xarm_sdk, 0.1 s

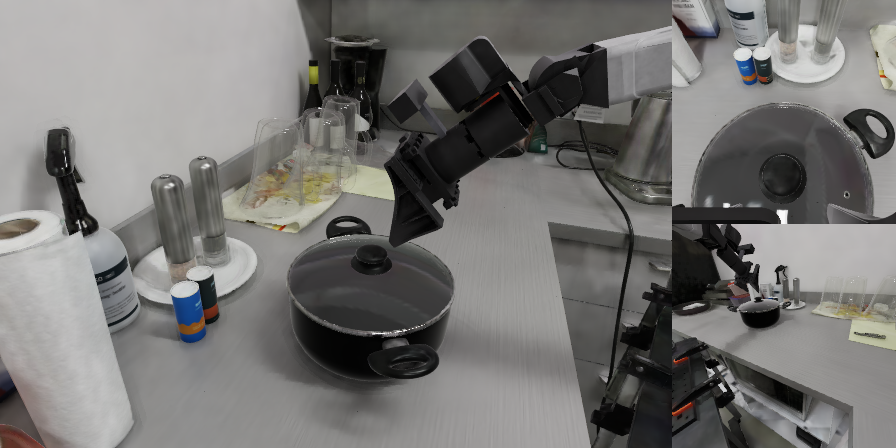R 526 22 198, 73 2 -68, 3 -100 0, 73. Camera 451 533 475, 28 -83 -48, -95 -33 1
arm.set_servo_cartesian([526.3, 22.0, 198.1, -179.7, -47.1, 1.6])
arm.set_gripper_position(838)

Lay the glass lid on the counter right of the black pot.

arm.set_servo_cartesian([535.5, 24.5, 181.5, -179.8, -46.2, 2.1])
